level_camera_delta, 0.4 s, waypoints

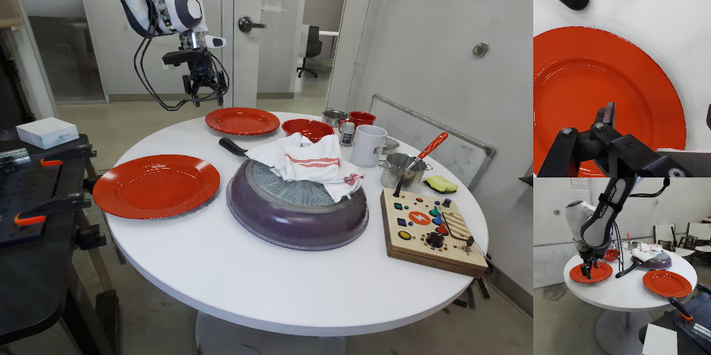R -170 290 916, 19 98 -10, -92 21 32, 83. Camera 365, 4 52 86, 100 -7 0

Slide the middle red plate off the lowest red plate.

R508522545508487513501
